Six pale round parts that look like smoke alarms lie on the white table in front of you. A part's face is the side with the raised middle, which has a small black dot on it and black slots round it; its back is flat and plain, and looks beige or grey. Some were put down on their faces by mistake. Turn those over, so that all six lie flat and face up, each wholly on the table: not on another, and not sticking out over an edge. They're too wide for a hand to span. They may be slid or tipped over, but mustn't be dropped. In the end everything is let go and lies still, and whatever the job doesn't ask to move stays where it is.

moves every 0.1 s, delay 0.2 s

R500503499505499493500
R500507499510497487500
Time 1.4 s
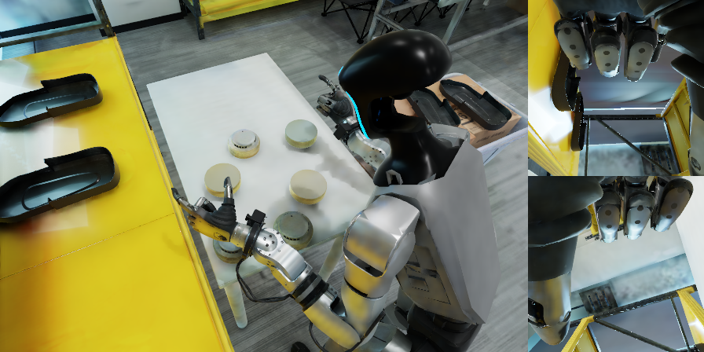C552 R536624416414451514490490401083e601650359 L473622340478478595403497477085e539641282

R501509498514496482500
R502509499514497482500
R502508499515497482500
R502508500515497482500
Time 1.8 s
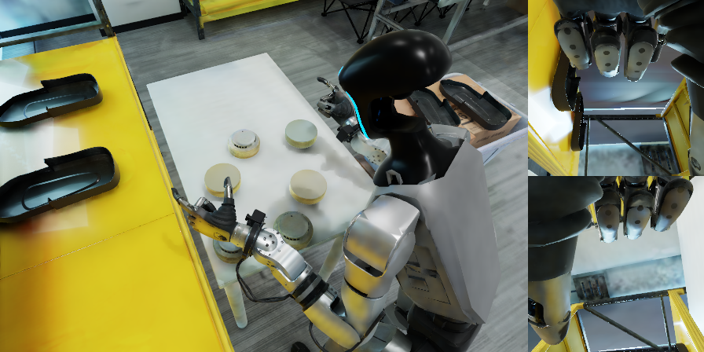C552 R536627415406466504494504400083e605648361 L473622340478478595403497477085e539641282

R502508500515497481500
R503508500515497481500
R503508500515497481500
R503508501515497482500
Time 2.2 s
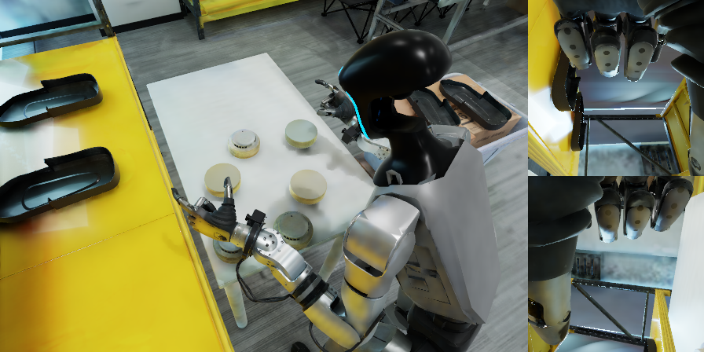C552 R536631414401488494503522402083e610645364 L473622340478478595403497477085e539641282

R502509501515498482500
R503509501515498482500
R503509501515498481500
R503508501515497481500
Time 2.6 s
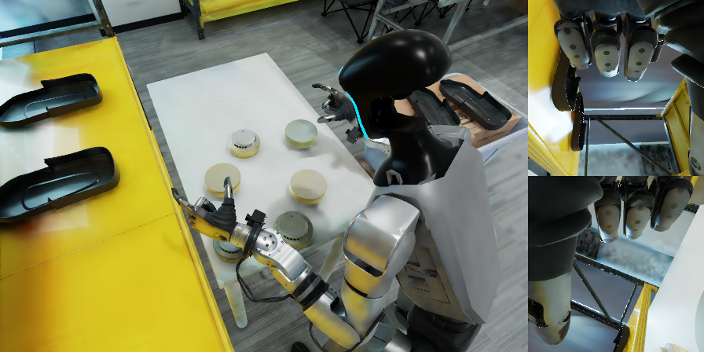C552 R536635413401512489514536408083e614641368 L473622340478478595403497477085e539641282

R502506501516497481500
R502506501516497482500
R502506502516498482500
R502506502516498482500
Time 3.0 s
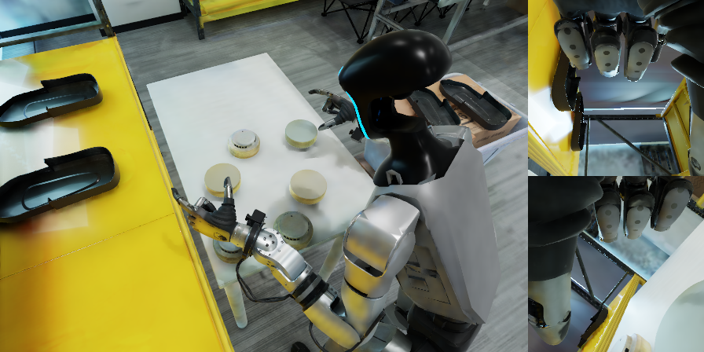C552 R537639412408536488529546416083e617636371 L473622340478478595403497477085e539641282

R502506502516498482500
R502506501516497481500
R501506501516497481500
R501507501516497481500
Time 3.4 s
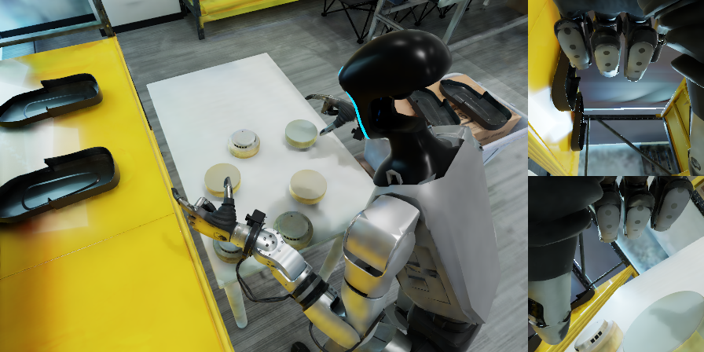C552 R537642411418557492544552427083e619632375 L473622340478478595403497477085e539641282

R501507501515498482500
R501507501515498482500
R500506501516498482500
R500506502516497481500
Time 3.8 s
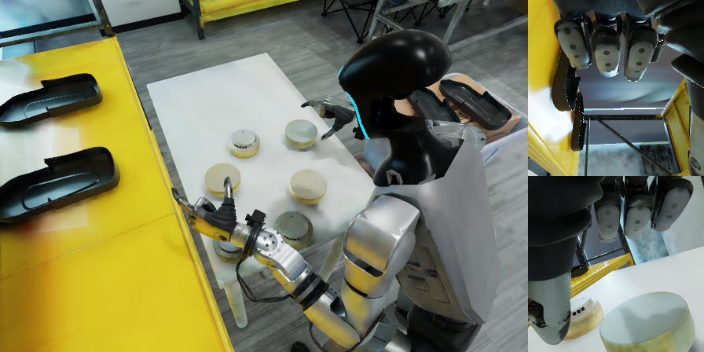C552 R537645409434575499560552439083e619627379 L473622340478478595403497477085e539641282

R500505502516497482500
R500504502516498482500
R499504502517498483500
R499504502517498482500
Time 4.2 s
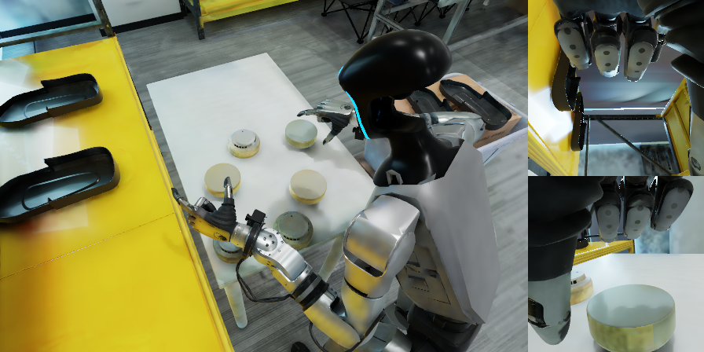C552 R537648408453588509574545451083e617622384 L473622340478478595403497477085e539641282

R499505502516498482500
R500505502516498482500
R500506502516498481500
R501507501516497481500
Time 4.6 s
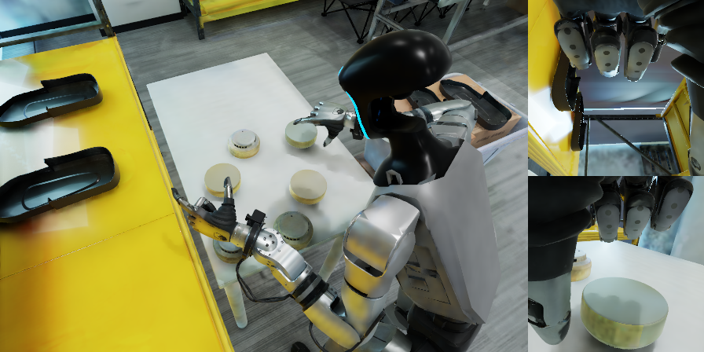C552 R535650406471593523586536463083e612619389 L473622340478478595403497477085e539641282

R501507501516497481500
R501506501516497481500
R499505502517497481500
R499505503518497481500
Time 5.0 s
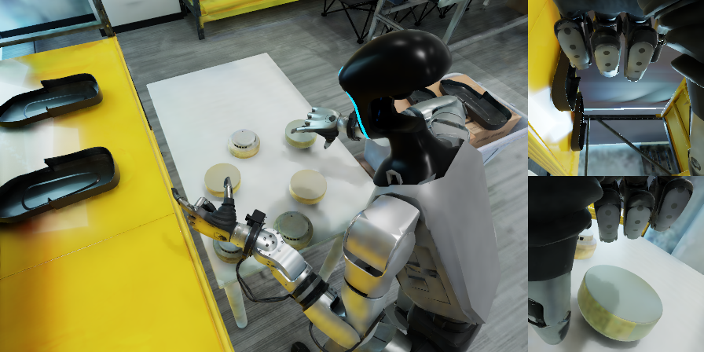C552 R535653405491592538594521473083e606620392 L473622340478478595403497477085e539641282

R499504503518497481500
R499503504517497481500
R500500505512499488500
R500498506507500494500
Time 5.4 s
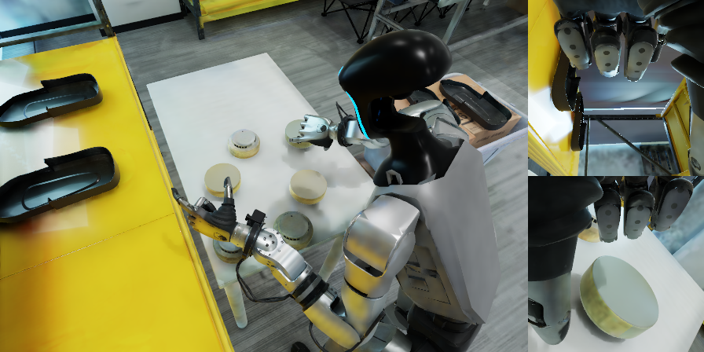C552 R534656403508584554598503481083e601623393 L473622340478478595403497477085e539641282

R500496507504502500500
R498495507503502502500
R498494507503502502500
R498494506502502502500
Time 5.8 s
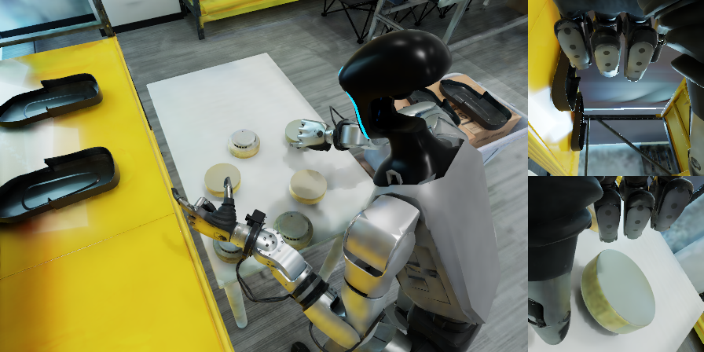C552 R535657403513581558598497482083e598625393 L473622340478478595403497477085e539641282

R498495505
R498495504
R498496503
R499497501
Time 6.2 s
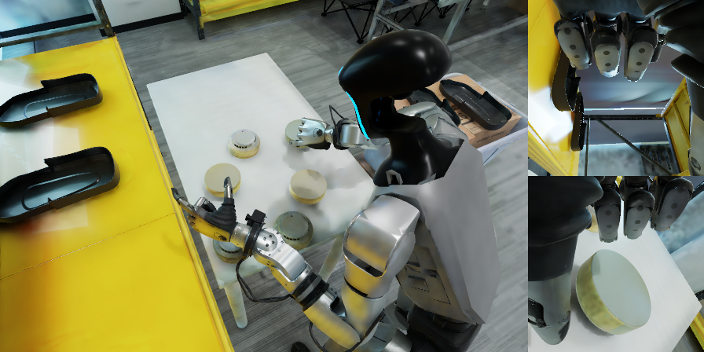C552 R535656404513580558598498480083e598625394 L473622340478478595403497477085e539641282

hold
hold
hold
hold
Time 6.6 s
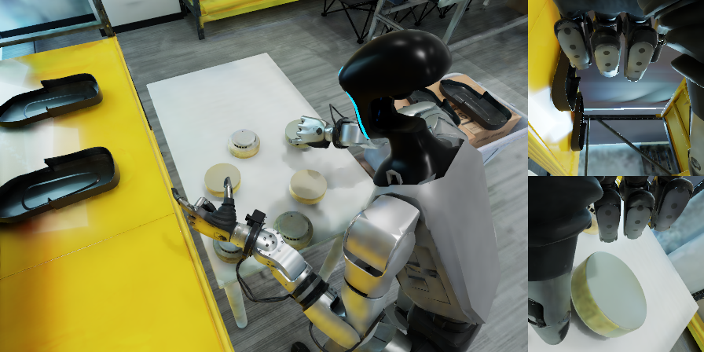C552 R534655405512580559598499480083e598625393 L473622340478478595403497477085e539641282

R497505503503500499500
R493509507505500499500
R492514510507500498500
R492515510508499497500
R492516514511499496500
R493515517513499496500
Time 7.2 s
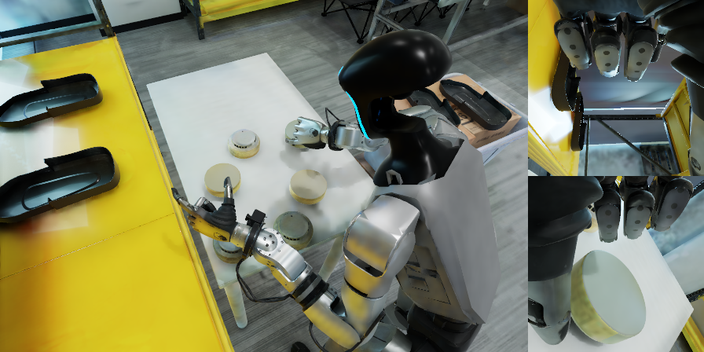C552 R532658408513576564598500480083e596628393 L473622340478478595403497477085e539641282

R496513516512500496500
R499508514508499497500
R500505512503499498500
R501504511
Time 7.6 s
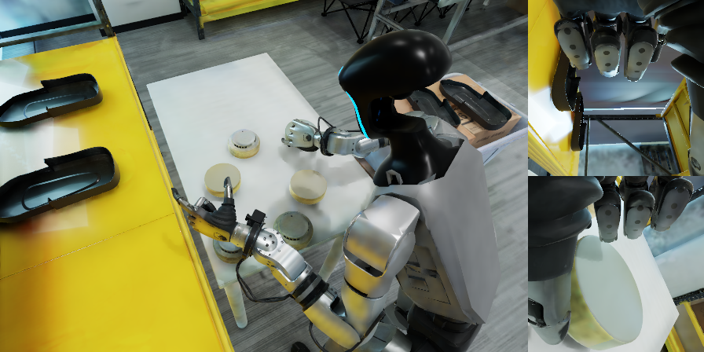C552 R530662413515566573598500480083e594630392 L473622340478478595403497477085e539641282

R501504508
R501502508
R501502508
R502501509
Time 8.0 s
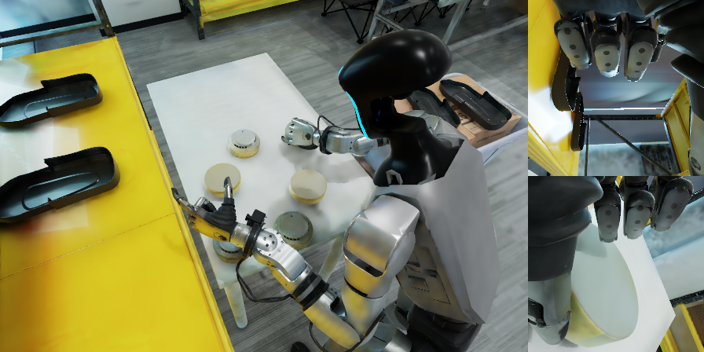C552 R530662416515565574598499481083e594629392 L473622340478478595403497477085e539641282

R502502508
R502501505499500500480
R501502502499500500480
R501502501500501500484
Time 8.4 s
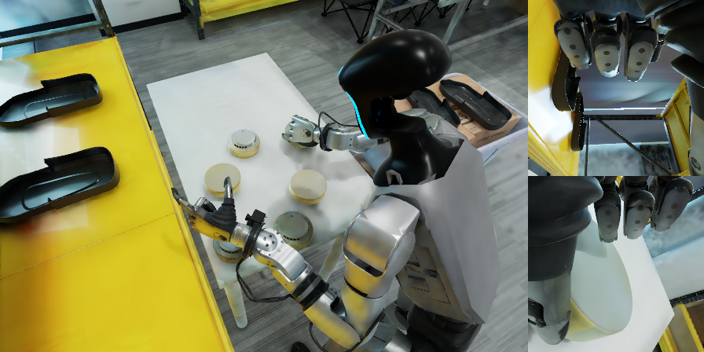C552 R530662419515565574598499481082e595629392 L473622340478478595403497477085e539641282

R501502501500501500484
R501501501500500500484
hold
hold
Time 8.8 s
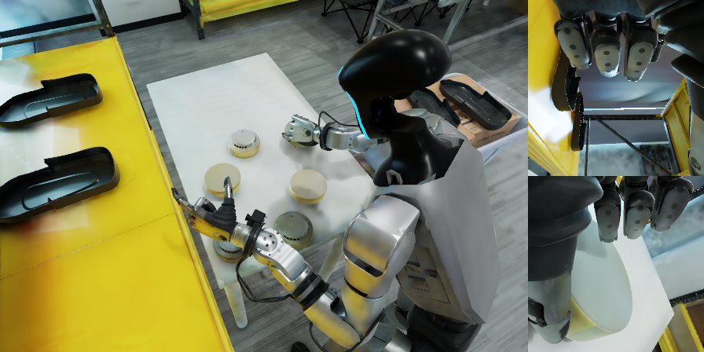C552 R530663419515565574598500481082e595629392 L473622340478478595403497477085e539641282

hold
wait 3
R501492500493502503490
R501483500488503506490
R500479500483504510490
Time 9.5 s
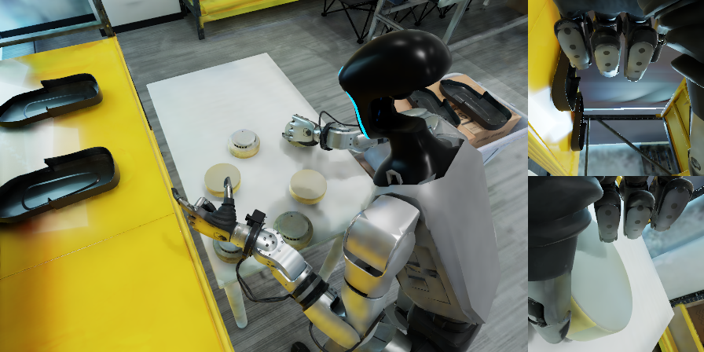C552 R531662419515567573598499480082e596627393 L473622340478478595403497477085e539641282

R498481500481504512490
R498486500479505513490
R498488501479505514490
R498489502480505514490
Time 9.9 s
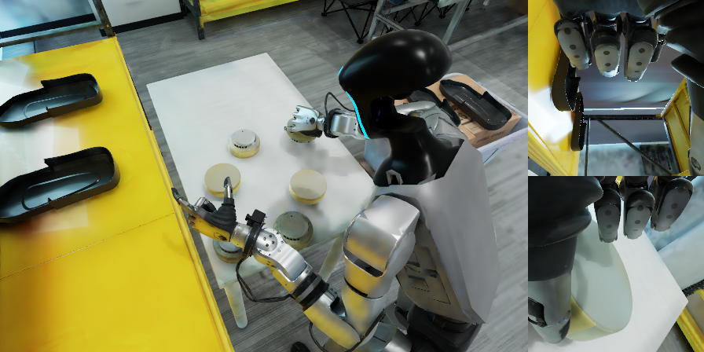C552 R532658420511582556597504474082e598624394 L473622340478478595403497477085e539641282

R498489503480506514490
R497490503480506514490
R498492504480506514490
R498493504481505514490
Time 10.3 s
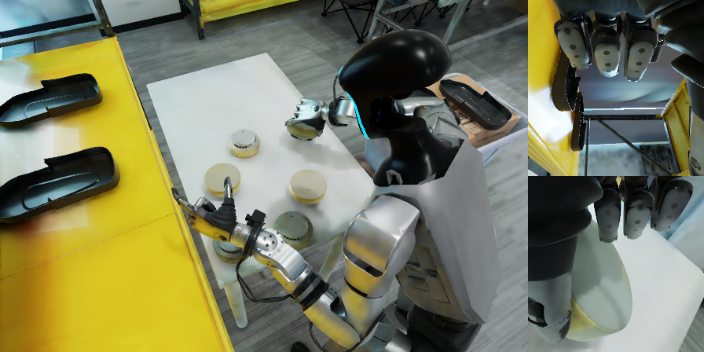C552 R532656420502594533593510466082e601621394 L473622340478478595403497477085e539641282

R498492505481505514490
R498491505481506514490
R498491505481506514490
R498491504481506514490
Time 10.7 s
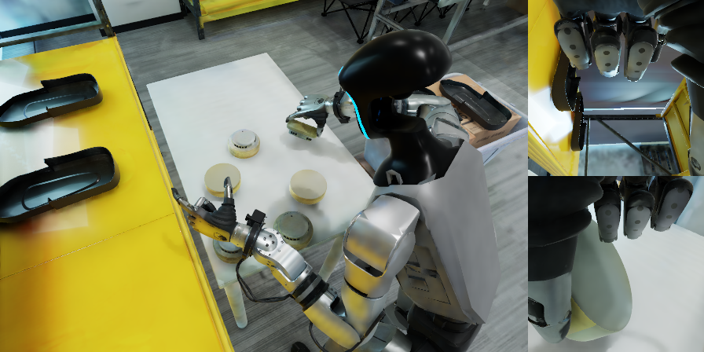C552 R532656420490599509589513457082e603620393 L473622340478478595403497477085e539641282

R498492504480506514490
R498493504480505514490
R498493503480505514490
R498494503480505514490
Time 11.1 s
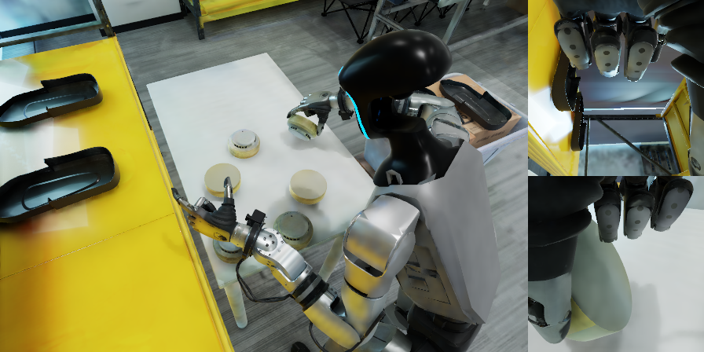C552 R533656421476596487584513447082e605621392 L473622340478478595403497477085e539641282

R498494502480506514490
R498495503480506513490
R498496502480505513490
R498496502480505513490
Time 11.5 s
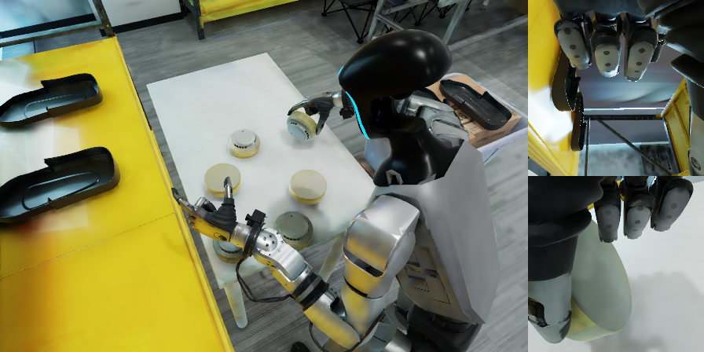C552 R533656421462587467578511438082e605624391 L473622340478478595403497477085e539641282

R498495501480505514490
R497493502480505515490
R497493501480505515490
R497494501481505514490
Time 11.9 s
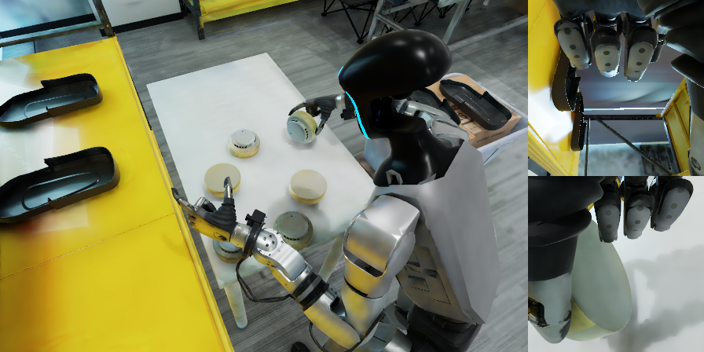C552 R533658421449571451573504431082e604628390 L473622340478478595403497477085e539641282

R497495501481505514490
R497496500480505514490
R497498500480505514490
R497500500480505514490
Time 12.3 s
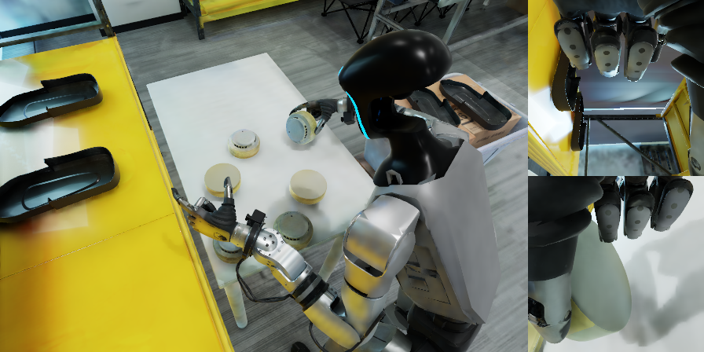C552 R532658420437549440567497426082e602632388 L473622340478478595403497477085e539641282

R497501500482505514490
R498499501488503510490
R499499501494501507490
R499500501498500504490
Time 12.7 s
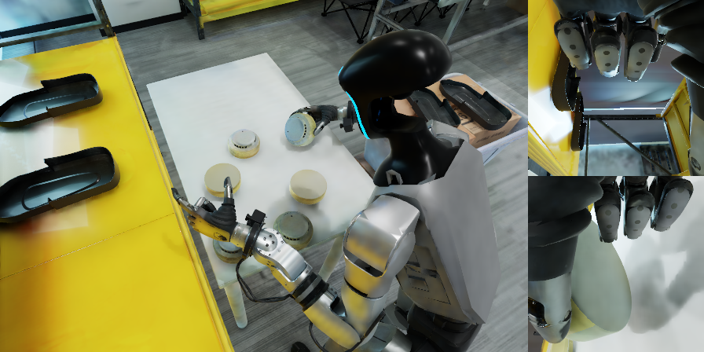C552 R532661420428527436563488424082e599636386 L473622340478478595403497477085e539641282

R498502500499500504490
R498503501
R498501500
hold
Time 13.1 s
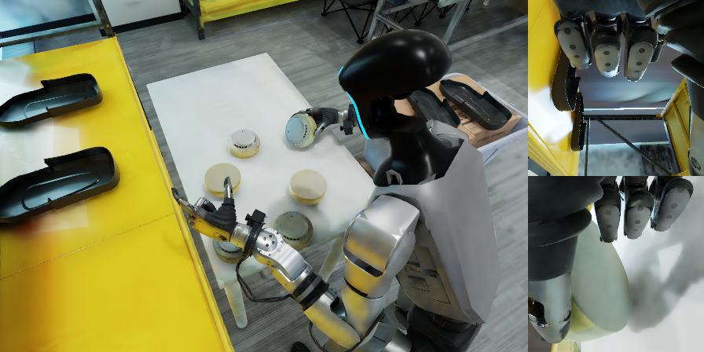C552 R532662420426523436563488423082e597637386 L473622340478478595403497477085e539641282

R498500498
R498500498
R498500498
R498500498
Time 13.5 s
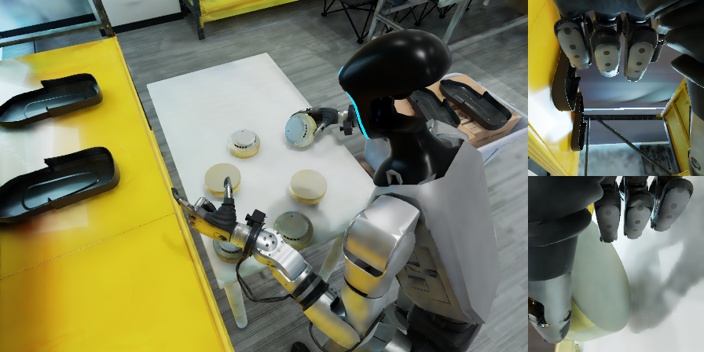C552 R532662421426523437563490423082e596637386 L473622340478478595403497477085e539641282

R498500498
hold
hold
hold
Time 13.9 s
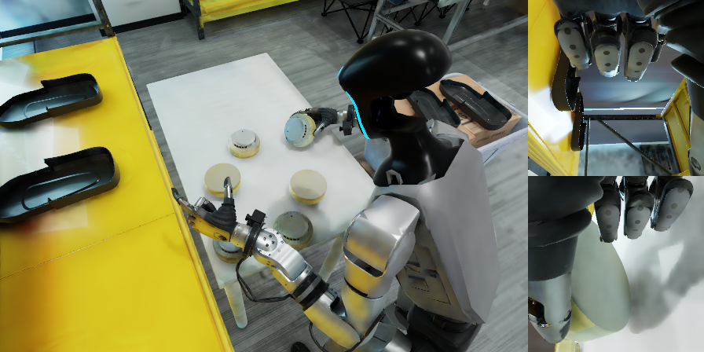C552 R532662421427523436563490423082e596637386 L473622340478478595403497477085e539641282

R500500499499500500514 L505503501495503506500
L511506502491507511500
L515508504487510516500
L517508504487510517500
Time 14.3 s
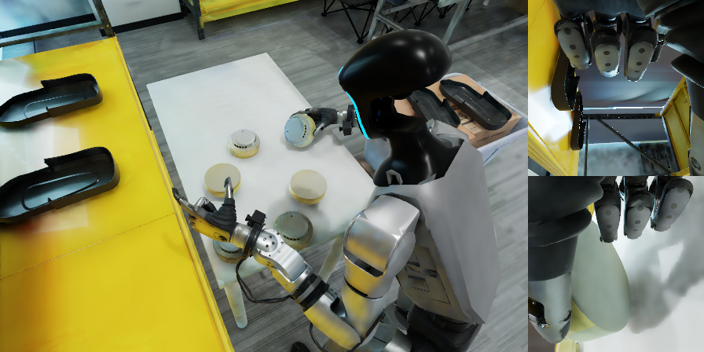C552 R532662420427523436564489424082e596637386 L474623340482481596402491480085e539640280

R504503503505499494500 L518508505486510518500
R508506506510498488500 L519509504486510518500
R511508509514498483500 L520509505486511518500
R513510511514498482500 L520510505486511518500
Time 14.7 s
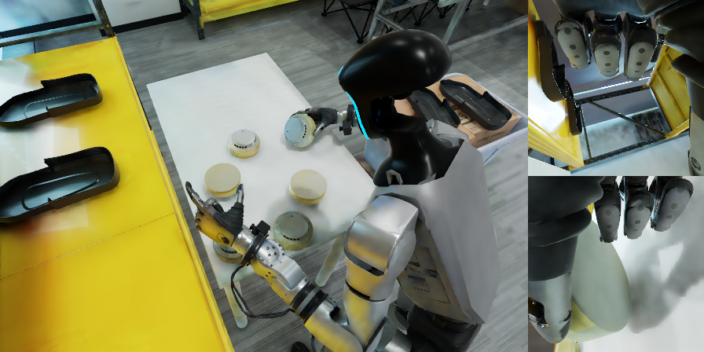C552 R532662421429528436564490424082e597636386 L481625342497494600405470495085e539638276

R514508511512498484500 L521510505486510517500
R514505512511498487500 L521510505486510517500
R517498516508500492500 L521510505486510517500
R520494518504500496500 L521510505486510518500
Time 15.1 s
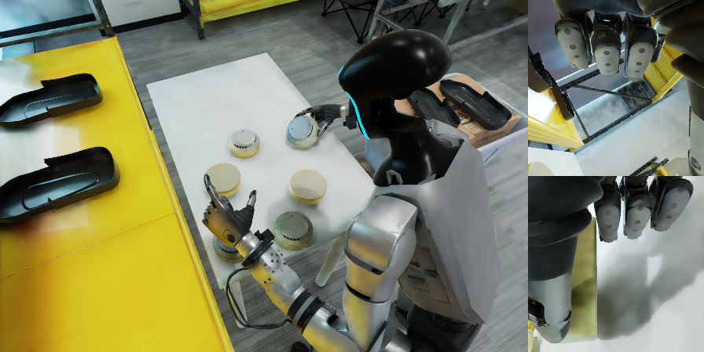C552 R537665425438550440564489424082e599633389 L488628344509510599413452513085e538636273

R520481518502502499500 L521510504487509517500
R520468518502504500500 L520510504488509515500
R514467513502504501500 L515507503491507511500
R509463510501504502500 L514505503492506511500
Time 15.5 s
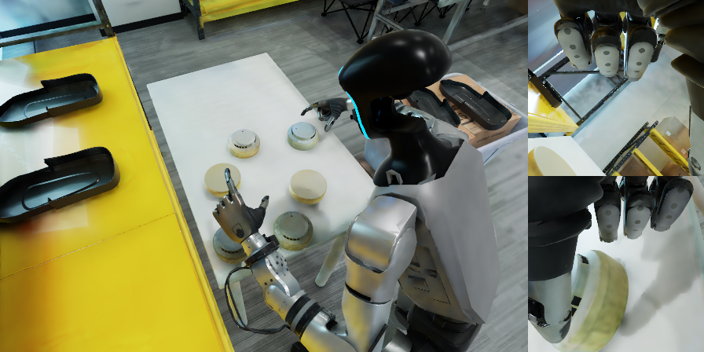C552 R544662430440555442563488423082e601629390 L496632346517528594426440531085e537634271

R508460508500505502500 L514505503492506511500
R510456509501506502500 L515506503491506512500
R505468507501504503500 L517507504489508514500
R501480506501503503500 L520508505488509515500
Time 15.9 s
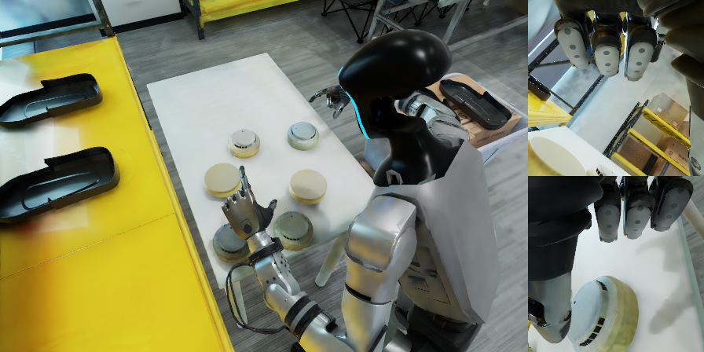C552 R548651431439556444560487421082e607624391 L501633348520539590437435542085e536633270

R500490505501502502500 L522509506487510517500
R501493504 L522510506486509517500
R501494505 L522510506486509517500
R502494505 L522509506486509517500
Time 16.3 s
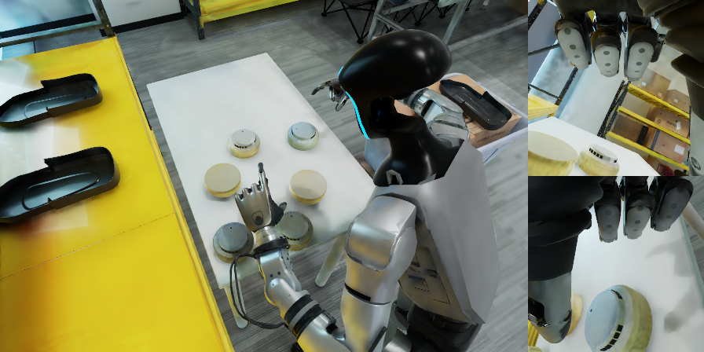C552 R548647432437554445559488420082e608621391 L509636351522555580455432559085e535632269

R501496504 L522509506486510517500
R501497503 L522509506487510517500
L521509507487510517500
L521509507487509517500
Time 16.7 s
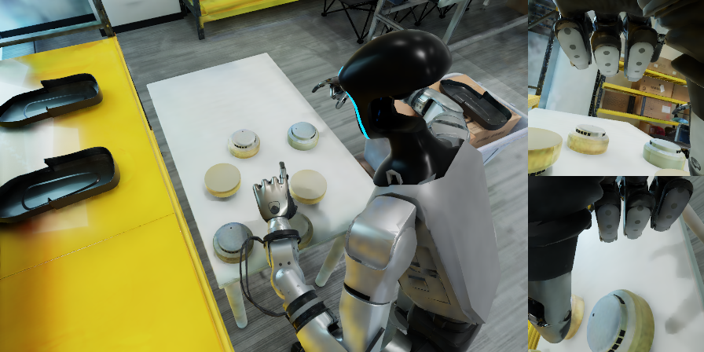C552 R548646433436554446558489420082e609621391 L518640353519572567477437574085e533631268

L521509507487509518500
L521509506487509518500
L521509506487510517500
L520509506487510517500
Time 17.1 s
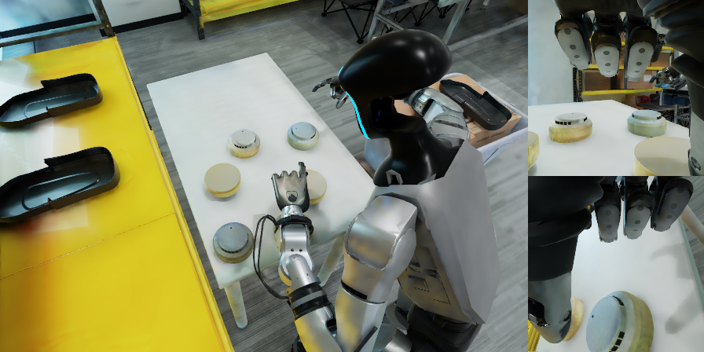C552 R549646433436554446558489419082e609621391 L526644356510584553499447585085e530632271

L520509506487510517500
L520509506487509517500
L520509506487509516500
L518509505487509516500
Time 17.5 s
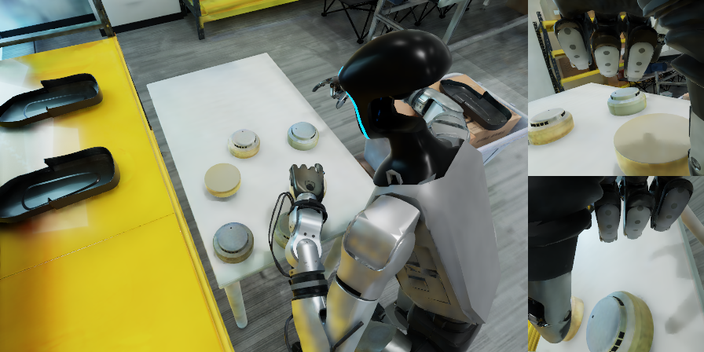C552 R549646433436554446558489419082e609621391 L533647358498592539520462591085e527634276

L512507503491506511500
L511507502492505510500
L510506502492505509500
L510505503492506509500
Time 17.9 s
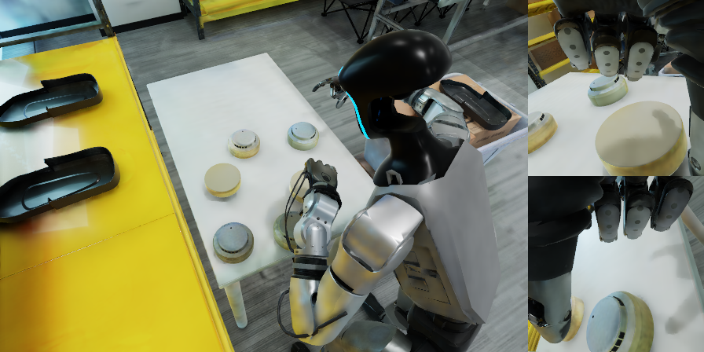C552 R549646433436554446558489419082e609621391 L538650359486595527532478592085e524637284

L507504501494504507500
L506505501494503506500
L506505502494504507500
L507505504494505508500
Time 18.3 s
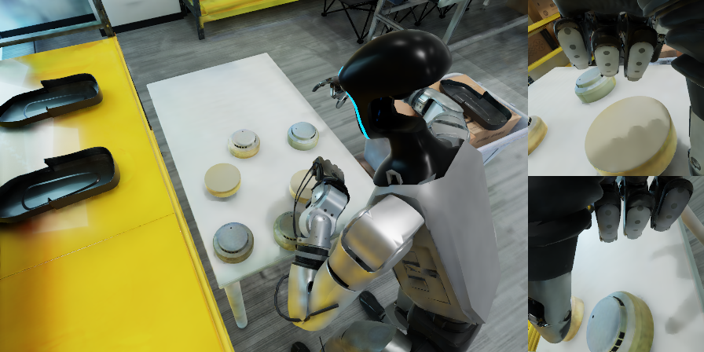C552 R549646433436554446558489419082e608621391 L541651360478595521540489591085e522638289

L506506503494504508500
L504505502495503506500
L502503501497501503500
Le504502502
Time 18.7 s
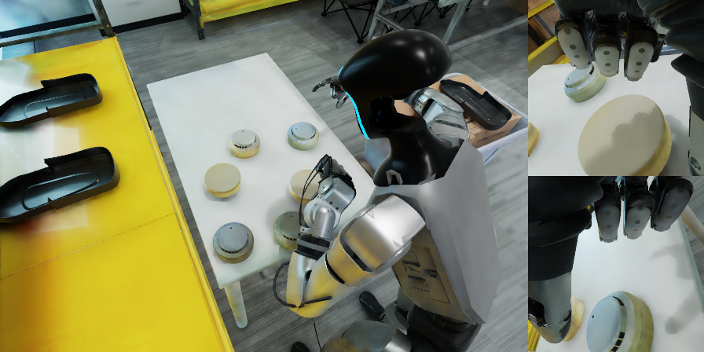C552 R549646433436555446558489419082e608621391 L543653361471594517545498589085e522639294

hold
hold
L498500501
L499500501
